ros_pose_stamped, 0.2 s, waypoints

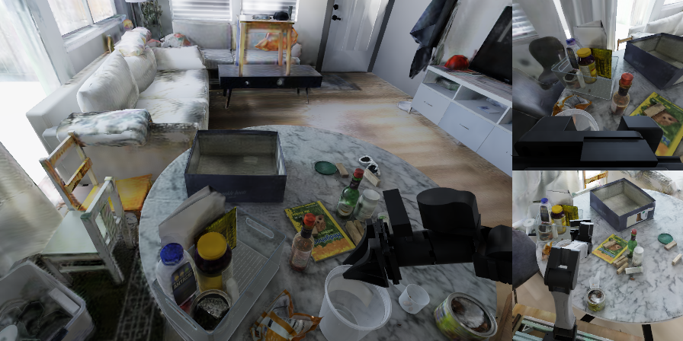R 440 110 128, 71 50 -49, 53 -84 -10, 24. Camera 378 444 583, 57 -55 -62, -66 -75 5
pose: {position: {x: 0.4401, y: 0.1098, z: 0.1278}, orientation: {x: -0.837, y: -0.214, z: -0.469, w: 0.181}}
gripper: {position: 0.0242}

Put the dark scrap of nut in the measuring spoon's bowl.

pose: {position: {x: 0.4414, y: 0.1092, z: 0.1333}, orientation: {x: -0.837, y: -0.218, z: -0.469, w: 0.176}}
gripper: {position: 0.0240}
